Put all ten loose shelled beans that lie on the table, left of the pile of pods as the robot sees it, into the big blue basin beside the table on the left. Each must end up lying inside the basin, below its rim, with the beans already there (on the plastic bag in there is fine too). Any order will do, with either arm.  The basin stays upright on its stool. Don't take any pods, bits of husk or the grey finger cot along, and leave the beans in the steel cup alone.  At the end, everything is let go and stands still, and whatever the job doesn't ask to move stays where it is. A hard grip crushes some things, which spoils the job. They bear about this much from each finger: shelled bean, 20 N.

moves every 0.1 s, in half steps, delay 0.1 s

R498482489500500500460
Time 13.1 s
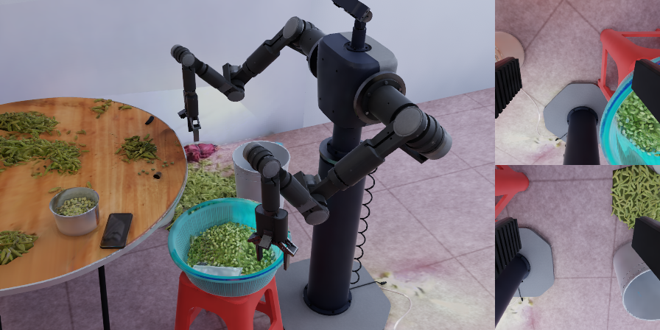C534 R445796734501600498467502594075e486764776 L518783539506600500412505547076e550760574

R493462478500500500460
R486442450499498502460
R481428425499498502478
R479424411499496504500e453434432
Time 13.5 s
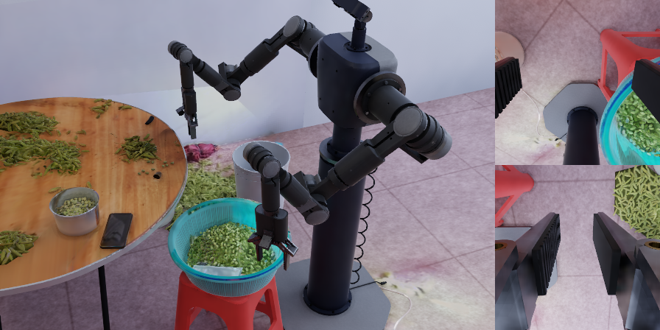C534 R444788727502600499466502594022e482758769 L518783539506600500412505547076e550760574

R478426409e456428433
R477428413501496503500
R479428407501494503500
R479430405499494502500
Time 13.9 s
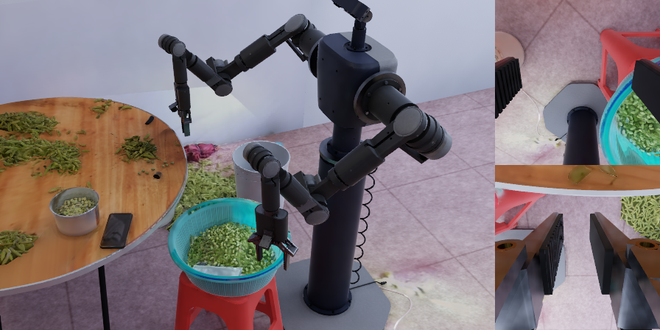C534 R440774708502600499464501593020e474745753 L518783539506600500412505547076e550760574

R481432406
R481432406501496503500
R481430406501494503500
R485440418499494502500
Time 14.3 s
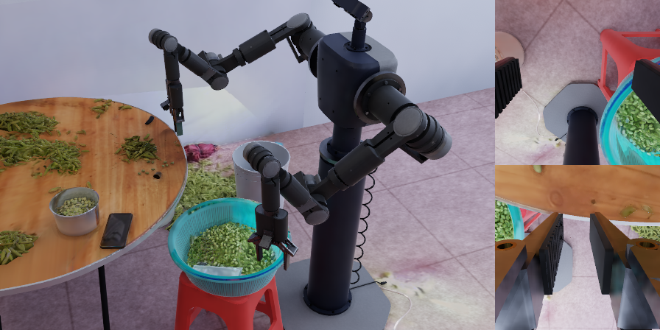C534 R436761689501600500462501593020e471730737 L518783539506600500412505547076e550760574

R489448432
R494470464
R499486491
R497496501
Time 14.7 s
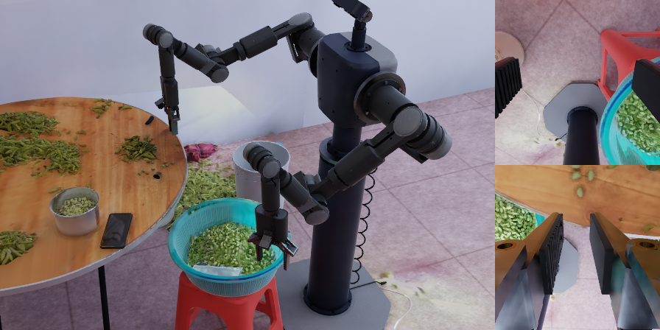C534 R434754677501600499460501592020e472719728 L518783539506600500412505547076e550760574

R497496501
R497496501
R497496501
hold
R486556497e505532510
R469662497e516590527
R479686505e523604532
R498602510e513556516
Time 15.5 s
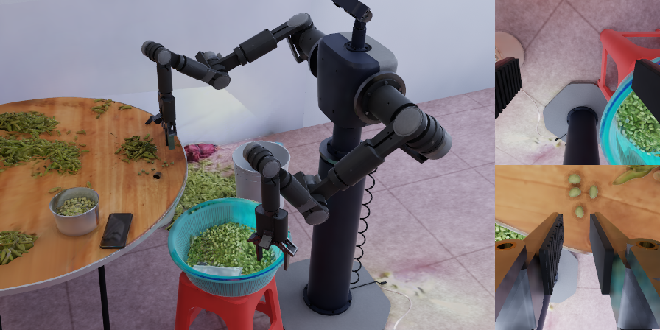C534 R430773676500600499460501592020e473727730 L518783539506600500412505547076e550760574

R504524506
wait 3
R499500497
R498502499
R498504499
R499506497
R499506497
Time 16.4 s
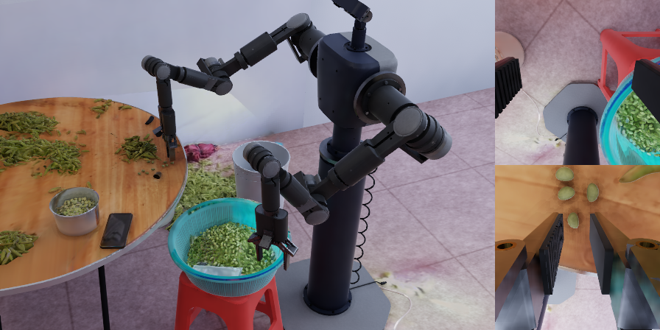C534 R429781677501600500460501592020e475733732 L518783539506600500412505547076e550760574

R499504497
R498504499
R498504499
R500506500
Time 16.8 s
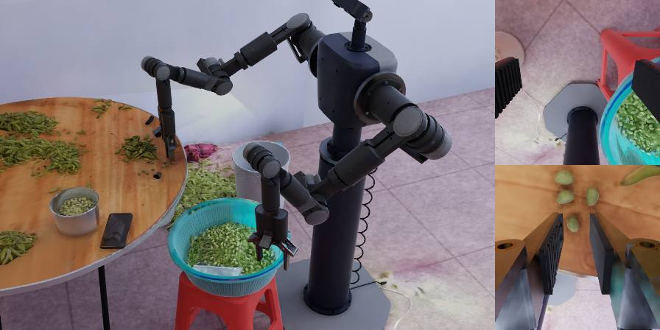C534 R429782677500600500460501592020e475734732 L518783539506600500412505547076e550760574

R500506500
R500506500
R498506499
R501506498
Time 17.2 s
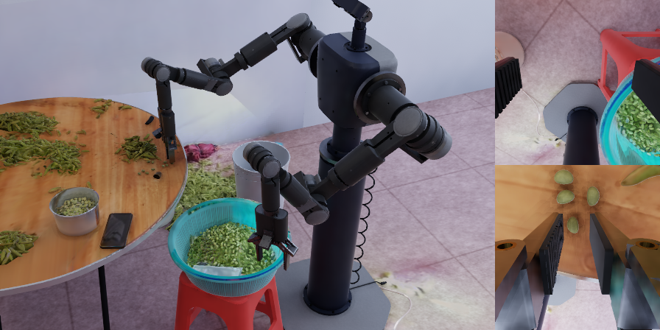C534 R429783676501600499460501592020e475734732 L518783539506600500412505547076e550760574

R501504498
R500504500
R500506500
R500506500
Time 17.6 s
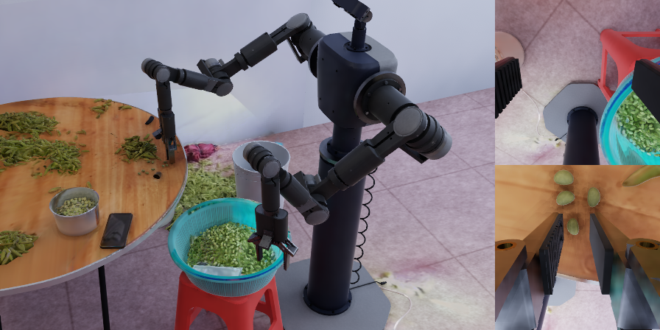C534 R429784676501600499460501592020e475734732 L518783539506600500412505547076e550760574

R500506500
R500506500
R500506500
R500506500
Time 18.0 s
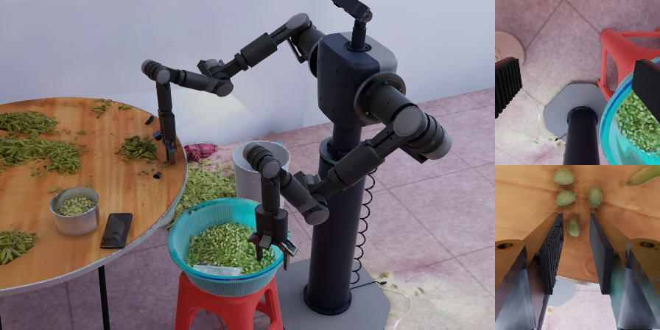C534 R429785676501600499460501592020e475735732 L518783539506600500412505547076e550760574

R500506500
R498506499
R498506499
R500504500
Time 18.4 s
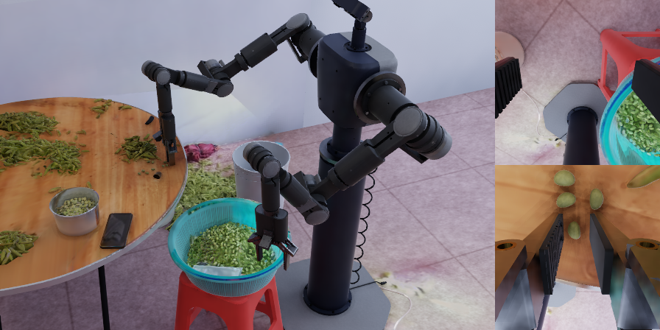C534 R429786676500600499460501592020e475736732 L518783539506600500412505547076e550760574

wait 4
R501502498
R500504500
R500504500
R500500500
hold
hold
hold
R500498500500500500489
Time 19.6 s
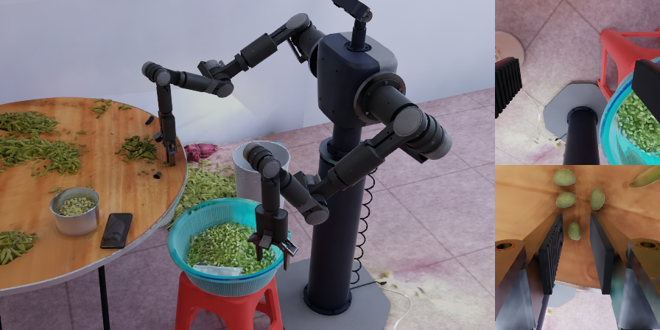C534 R429787676501600499460501592020e476736732 L518783539506600500412505547076e550760574

R500498500500500500489
R500500500500500500493
R500498500
R507486498
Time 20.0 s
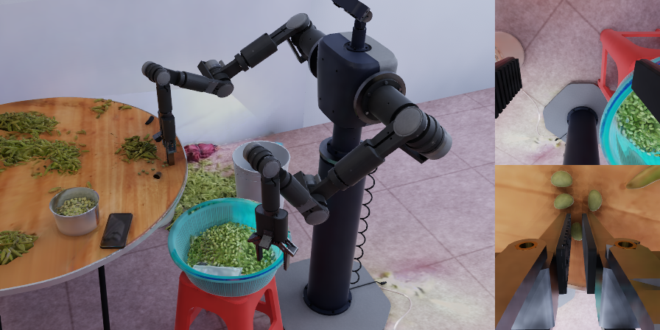C534 R429787676500600500460500592008e476736732 L518783539506600500412505547076e550760574

R510474495
R531454484495502502500
R553438472490504505500
R561442467482504508500
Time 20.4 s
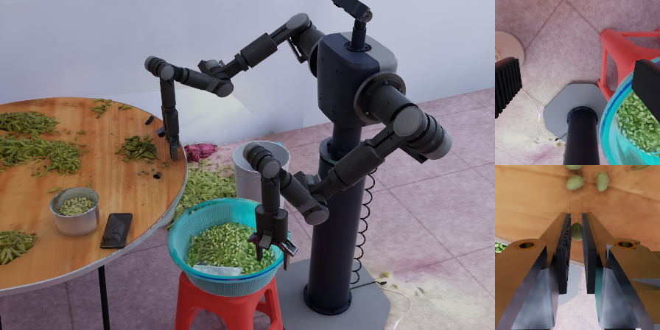C534 R434780675500600498462502592008e476736731 L518783539506600500412505547076e550760574

R566448465477506511500
R557460472476508513500
R548466475476506513500
R528484487487502506500
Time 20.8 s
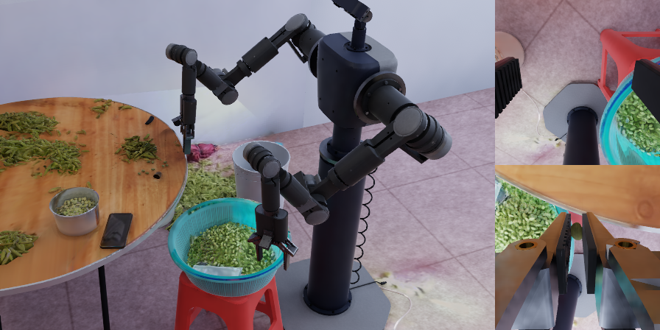C534 R446769668491598482466514593008e480744731 L518783539506600500412505547076e550760574

R508498496
hold
hold
R501510492e503504499
R504538472500502500500e511514498
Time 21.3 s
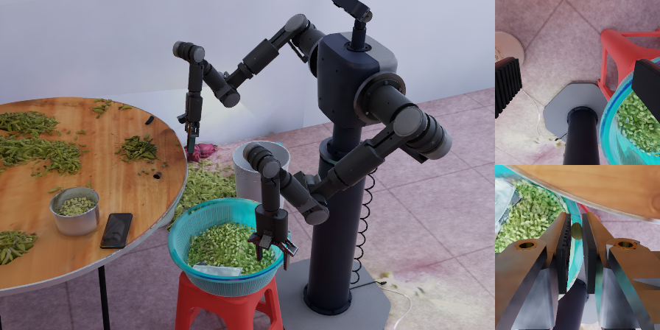C534 R449768666489597478466517592008e482747731 L518783539506600500412505547076e550760574

R514574445501504503500e522528497
R526606422501504503500e534538495
R541632411499502502500e542546496
R560648407497502503500e548550498
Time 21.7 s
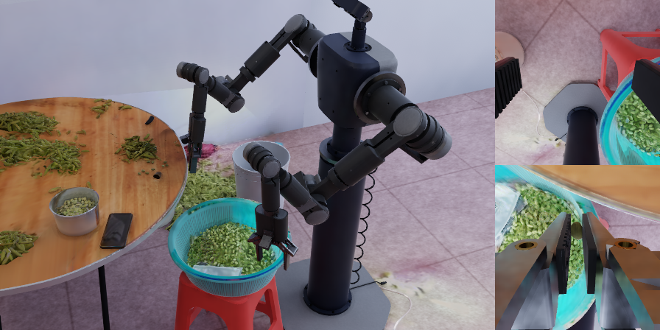C534 R451785653486596477469518593008e487753730 L518783539506600500412505547076e550760574

R578656409497500503500e549550499
R590654418496498501500e550546497
R594640428496498501500e548540498
R591618444496496501500e540532500
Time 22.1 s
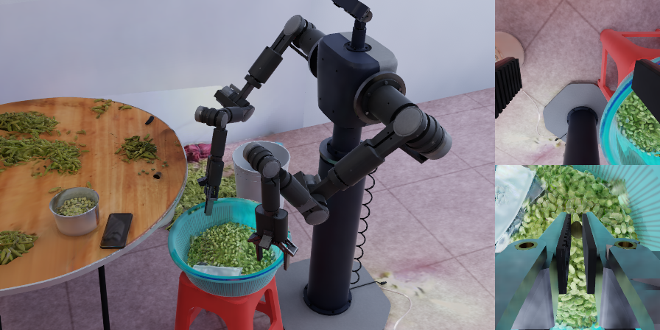C534 R466816633483595473470521593008e497763730 L518783539506600500412505547076e550760574

R576588460494496498500e532526501
R547552481e518516502
R521520495e508506501
R504504499
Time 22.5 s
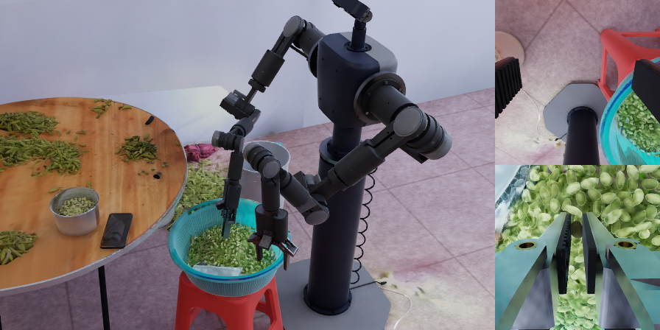C534 R479832626484594470468524592008e503767730 L518783539506600500412505547076e550760574

hold
hold
hold
R500500500500500500513
R500500500500500500513
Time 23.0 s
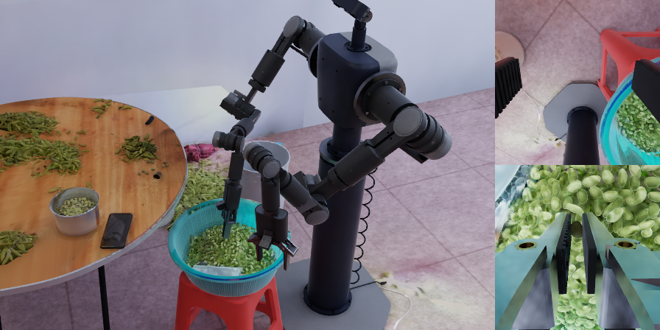C534 R480832626484594470468524592010e503767730 L518783539506600500412505547076e550760574

R497478501500500500509
R497460501
R485430505
R477406511503500499500
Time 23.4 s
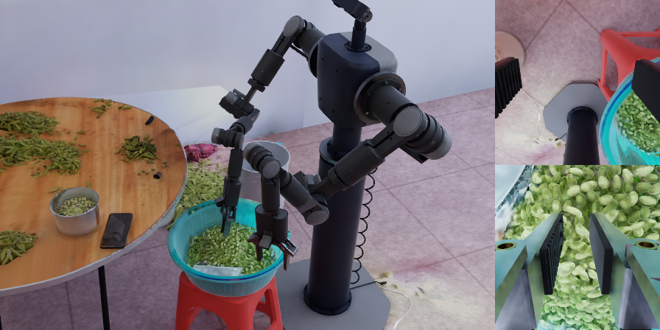C534 R479827626484594471469523592019e501765729 L518783539506600500412505547076e550760574

R463398514505502498500e449442481
R453402519507504498500e447434483
R442406526509504499500
R440408529507504498500
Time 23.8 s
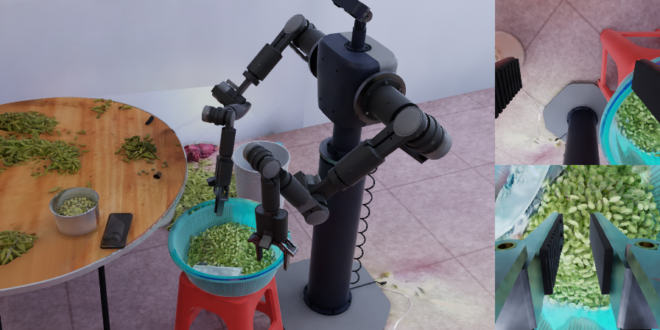C534 R472806630487596475470520593020e492754726 L518783539506600500412505547076e550760574

R435414532507504498500
R432420535508504496500
R431422537508504496500
R429424538508504496500
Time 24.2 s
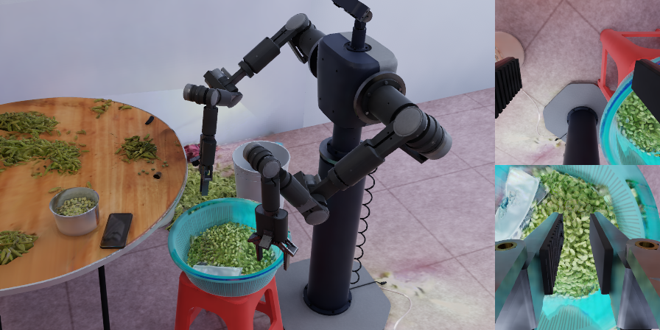C534 R459789638489598482473515595020e483741724 L518783539506600500412505547076e550760574

R426428539508504496500
R425430541508504496500
R425432543510504497500
R425432543510504497500
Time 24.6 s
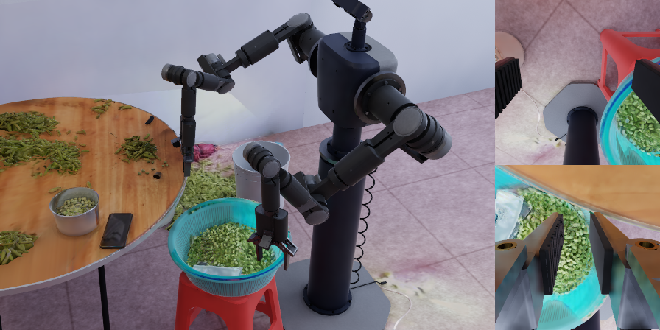C534 R444775647492599489476509597020e476726724 L518783539506600500412505547076e550760574

R425434543508504496500
R422436544508506496500
R432444539508506496500
R448452532508504496500
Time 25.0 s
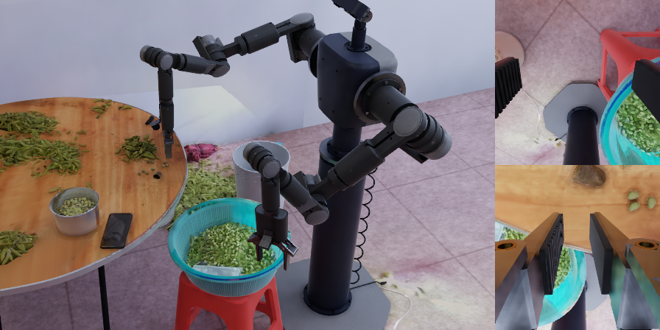C534 R428763657496600496479503598020e473709723 L518783539506600500412505547076e550760574

R473472516
R496488501
hold
hold
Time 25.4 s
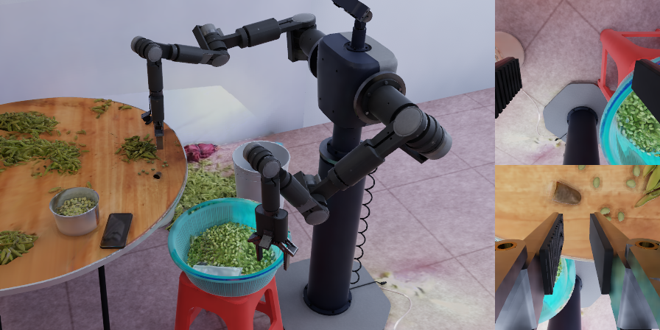C534 R423758661496600499481500598020e473700721 L518783539506600500412505547076e550760574

hold
R474552507e499526504
R432652535e496570511
R440676546e496582516
R482596532502504494500e498546512
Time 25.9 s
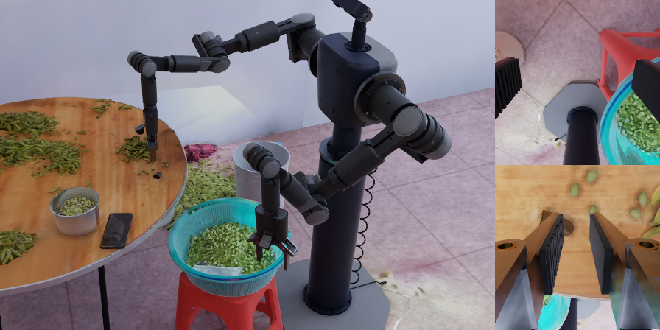C534 R414777664495600499480500598020e473706721 L518783539506600500412505547076e550760574

R502522507
hold
hold
hold
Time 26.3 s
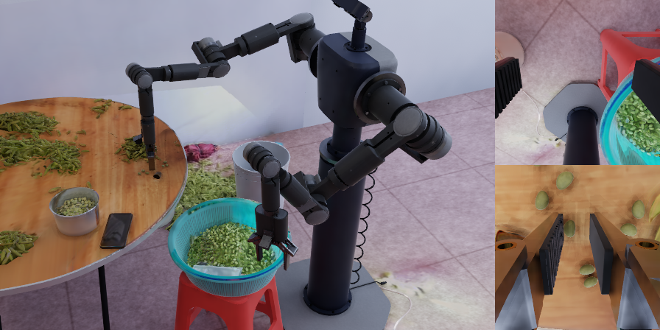C534 R412785667497600500482499598020e473711722 L518783539506600500412505547076e550760574

hold
R502502501e498510506
R503502499e498512506
R503504497
R505502498
R505502498
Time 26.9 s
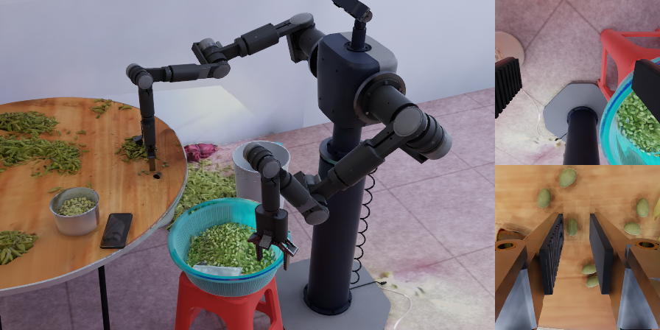C534 R413785666497600500481500598020e473711722 L518783539506600500412505547076e550760574

R503504499
R503502499
R502502501
R500504500
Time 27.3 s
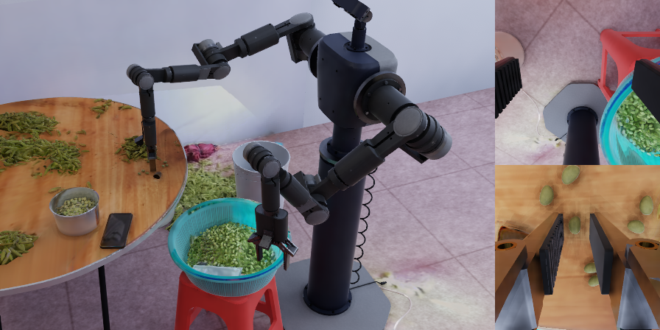C534 R414786666497600500481500598020e473712722 L518783539506600500412505547076e550760574

R500506500
R501506503
R500504500
R500506500
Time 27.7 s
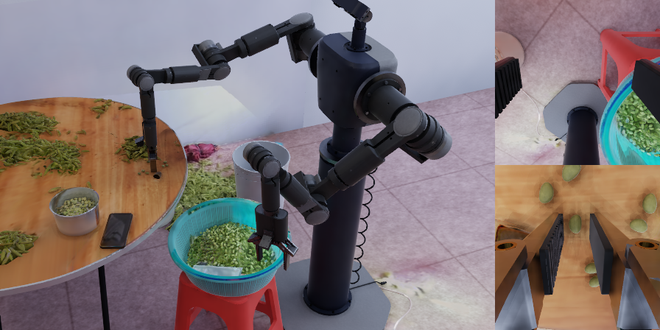C534 R414786666497600500481500598020e473713722 L518783539506600500412505547076e550760574

R502506501
R500506500
R499506502
R500500500
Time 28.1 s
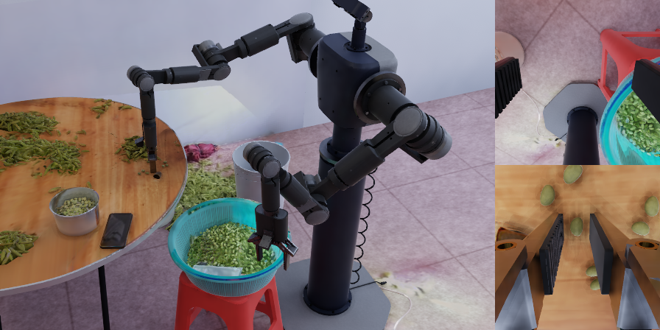C534 R414787666497600500481500598020e473713722 L518783539506600500412505547076e550760574

hold
R502498501
R501498503
hold
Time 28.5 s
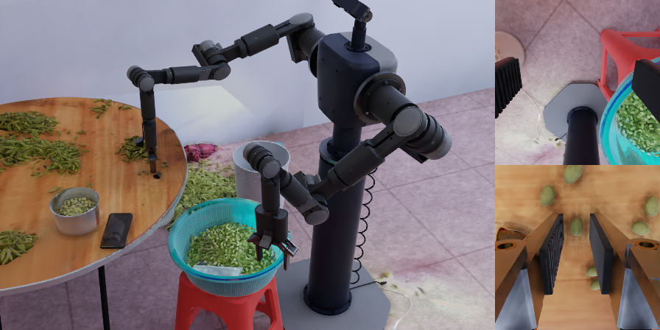C534 R414787666497600500481500598020e473713722 L518783539506600500412505547076e550760574

hold
hold
R502500501500500500489
R502500501500500500489
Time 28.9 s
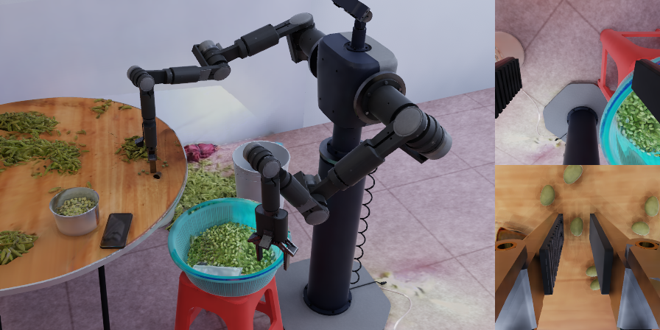C534 R414787666497600500481500598017e473713722 L518783539506600500412505547076e550760574

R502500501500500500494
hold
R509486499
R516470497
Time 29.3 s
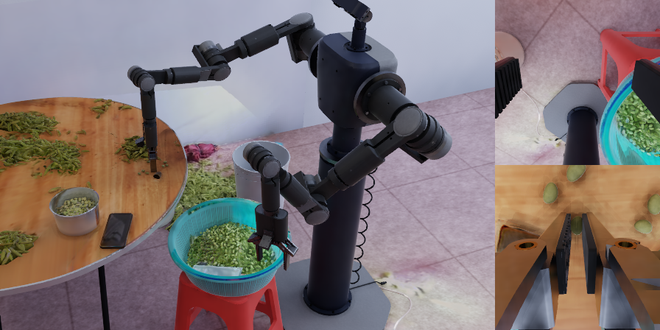C534 R415786665497600500481500598008e473715722 L518783539506600500412505547076e550760574

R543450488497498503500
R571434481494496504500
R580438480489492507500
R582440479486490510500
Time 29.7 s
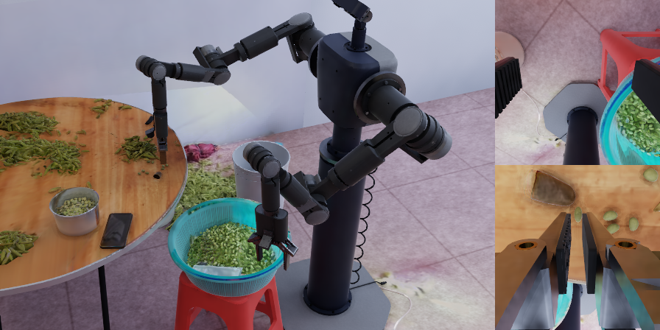C534 R426774662496600496479503598008e473721725 L518783539506600500412505547076e550760574

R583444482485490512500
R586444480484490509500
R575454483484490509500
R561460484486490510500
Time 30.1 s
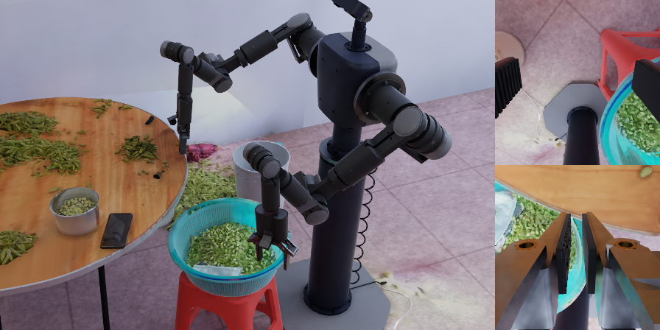C534 R444762658490598484472512595008e475730729 L518783539506600500412505547076e550760574

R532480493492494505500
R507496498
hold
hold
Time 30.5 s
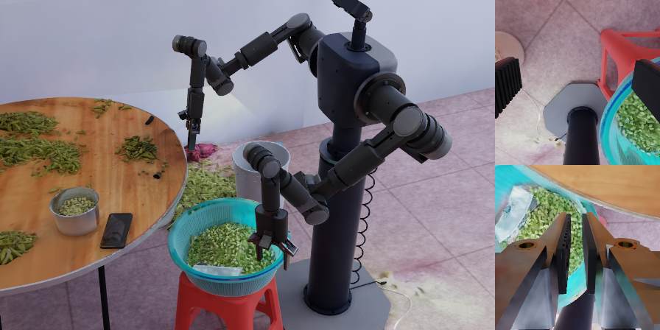C534 R450758656487597478468517593008e475732729 L518783539506600500412505547076e550760574

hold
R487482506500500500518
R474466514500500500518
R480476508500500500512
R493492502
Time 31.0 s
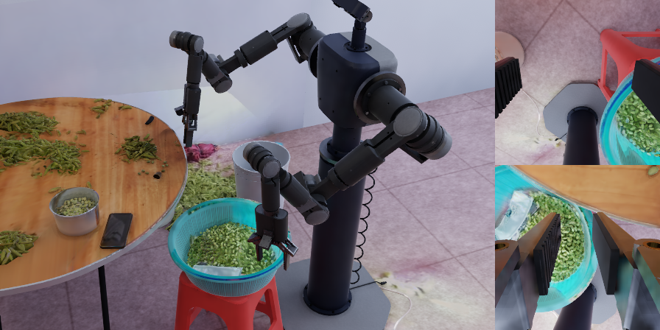C534 R447754658487597478469517593024e474730729 L518783539506600500412505547076e550760574

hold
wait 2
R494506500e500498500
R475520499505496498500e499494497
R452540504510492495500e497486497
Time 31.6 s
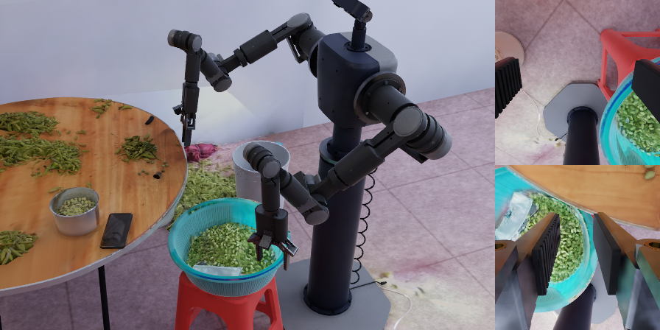C534 R445755658488597479468516593025e474729730 L518783539506600500412505547076e550760574

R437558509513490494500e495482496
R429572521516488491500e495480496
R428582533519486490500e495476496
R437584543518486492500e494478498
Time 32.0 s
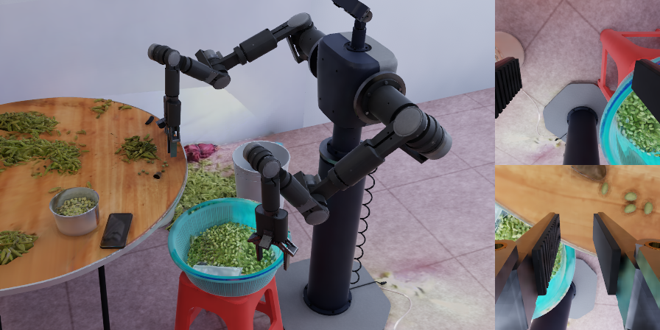C534 R431769661494599489459508591025e473726729 L518783539506600500412505547076e550760574

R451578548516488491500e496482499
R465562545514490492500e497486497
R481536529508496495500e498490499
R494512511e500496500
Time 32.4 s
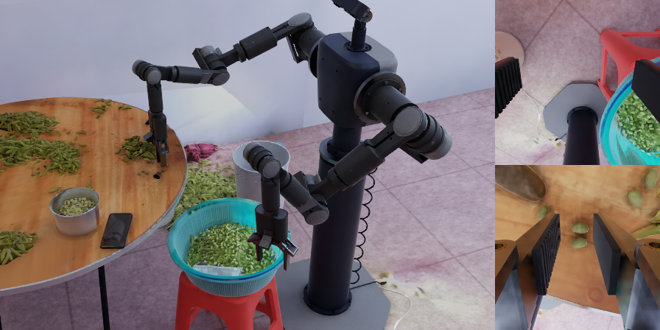C534 R421784670500600499451501587025e472722729 L518783539506600500412505547076e550760574

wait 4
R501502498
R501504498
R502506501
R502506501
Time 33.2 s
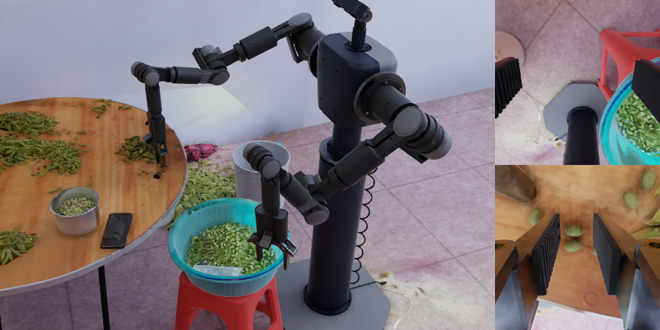C534 R421785671501600500451500587025e472721728 L518783539506600500412505547076e550760574

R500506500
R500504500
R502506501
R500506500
